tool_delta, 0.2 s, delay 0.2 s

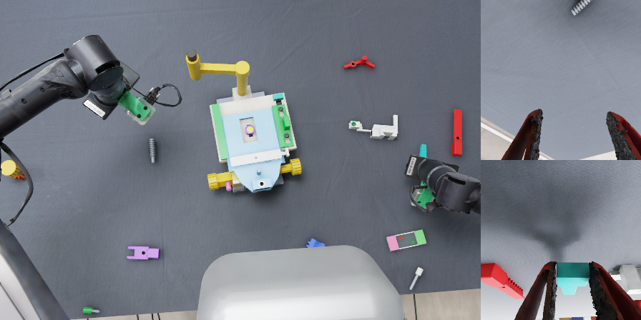R 446 994 264, 12 87 47, -97 0 24, 22. L -257 807 351, -15 98 17, -59 5 -81, 51. Camera 1035, 0 97 26, 100 0 0

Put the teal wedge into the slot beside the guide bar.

R497499498501499499478 L500500500500500500499
